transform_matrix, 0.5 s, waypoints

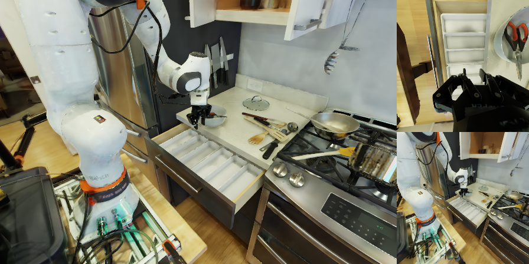R 470 100 103, 6 11 -99, 100 2 6, 44. Camera -47 -517 627, 52 63 -58, 76 -65 -3
matrix: -0.023 0.998 0.058 0.470 0.994 0.017 0.108 0.100 0.107 0.061 -0.992 0.103; gripper: 0.044

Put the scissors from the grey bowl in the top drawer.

matrix: 0.099 0.994 -0.043 0.647 0.922 -0.108 -0.372 0.191 -0.375 -0.002 -0.927 0.118; gripper: 0.052
